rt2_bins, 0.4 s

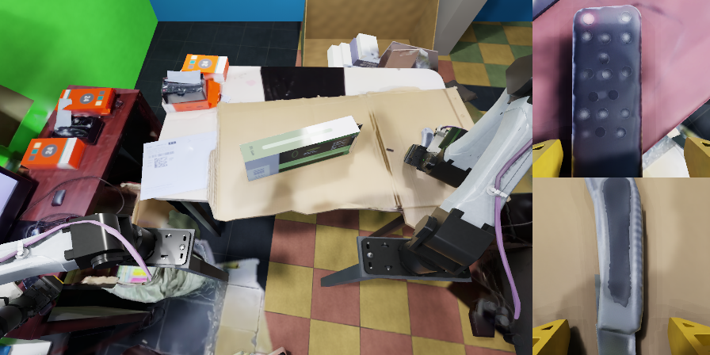R 339 -463 26, 59 -27 -76, -42 -91 0, 56. L -109 653 -21, 35 34 -88, 75 -66 4, 69. Camera -84 -2 742, 43 5 -90, 5 -100 -3

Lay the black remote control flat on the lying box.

0 113 135 181 128 128 128 102 128 128 127 128 128 128 78
